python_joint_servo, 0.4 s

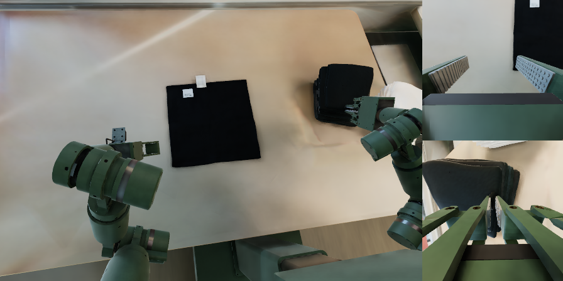R joints 125 -109 51 86 -27 -114 -52, 493 -304 99, 45 -33 -83, -86 7 -50, 8. L joints -110 -88 108 -139 -7 139 -24, 401 425 151, 32 -3 -95, 0 -100 3, 85. Camera 214 308 774, 29 -15 -95, -13 -99 12
right.servo_j([2.183, -1.903, 0.896, 1.494, -0.473, -1.984, -0.903])
right.gripper.move(0.008)
left.servo_j([-1.924, -1.527, 1.888, -2.434, -0.121, 2.431, -0.417])
left.gripper.move(0.085)

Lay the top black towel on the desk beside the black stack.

right.servo_j([2.227, -1.914, 0.908, 1.499, -0.464, -2.024, -0.924])
right.gripper.move(0.000)
